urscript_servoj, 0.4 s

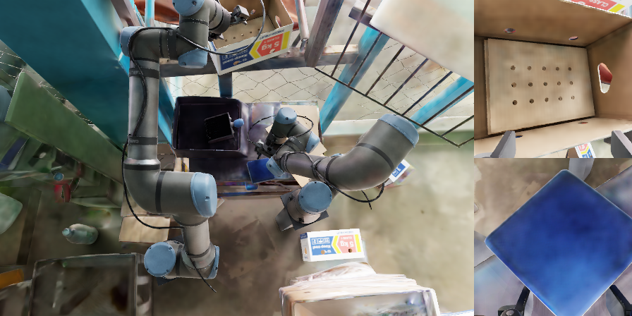R joints -65 -86 -152 -38 111 -103, 247 -227 619, -24 31 -92, 80 60 0, 70. L joints -114 -114 -43 -87 71 -29, 580 -203 1138, 26 -49 -84, -7 -87 49, 87. Camera -101 50 2031, 28 -11 -95, -36 -93 0
servoj([-1.1323, -1.5056, -2.6456, -0.6585, 1.9407, -1.7984]) # right
rq_move(51) # right
servoj([-1.9972, -1.9973, -0.7498, -1.5160, 1.2315, -0.4999]) # left
rq_move(3) # left

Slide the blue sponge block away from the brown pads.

servoj([-1.1216, -1.5078, -2.6469, -0.6656, 1.9547, -1.8138]) # right
rq_move(1) # left
